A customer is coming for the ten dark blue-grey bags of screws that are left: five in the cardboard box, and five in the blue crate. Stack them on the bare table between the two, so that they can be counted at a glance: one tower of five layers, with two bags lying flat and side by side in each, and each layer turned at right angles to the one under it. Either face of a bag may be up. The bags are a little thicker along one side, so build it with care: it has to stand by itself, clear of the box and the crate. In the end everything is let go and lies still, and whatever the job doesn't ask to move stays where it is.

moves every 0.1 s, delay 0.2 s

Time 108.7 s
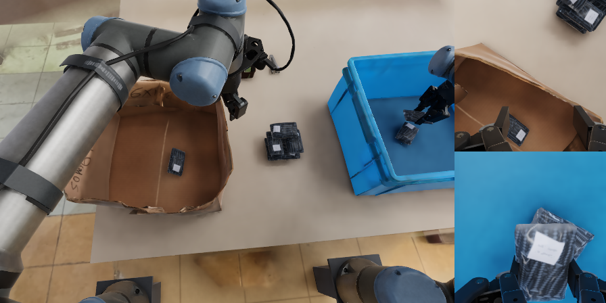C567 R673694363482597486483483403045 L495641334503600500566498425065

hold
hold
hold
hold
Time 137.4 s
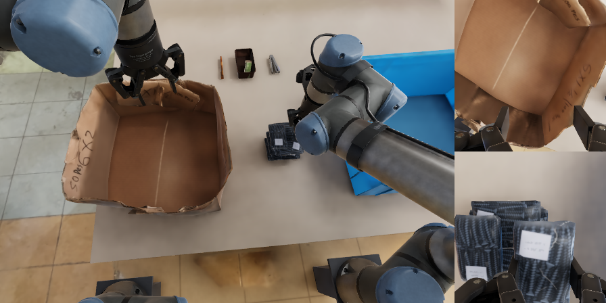C567 R561674340504600497600496509049 L462613324500600500587500549065

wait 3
R501501499499500500490
R501507499
R501513499
R500516500
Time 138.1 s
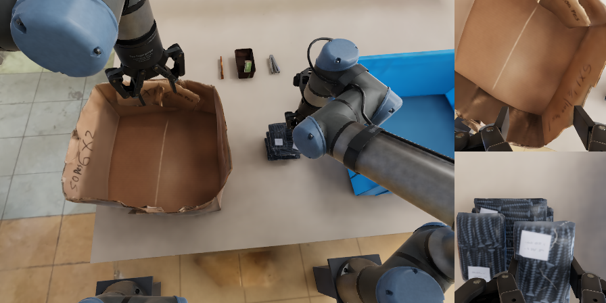C567 R560676339504600497599496509049 L462613324500600500587500549065

R500515500
R500513500
R500509500
R500507500
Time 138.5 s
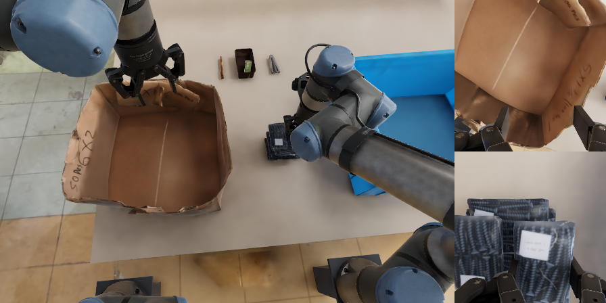C567 R560681338504600496599496510049 L462613324500600500587500549065

R500506500
R500505500500500500514
R500502500500500500508
R500501500500500500508
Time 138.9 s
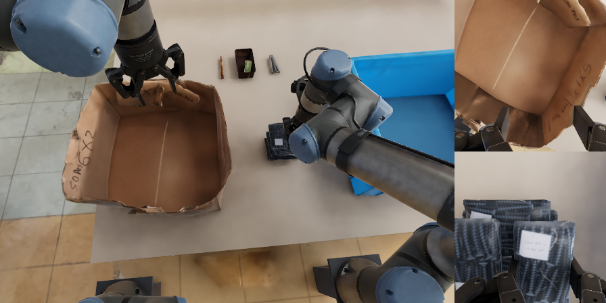C567 R560684338504600496599496510049 L462613324500600500587500549065

hold
hold
hold
hold
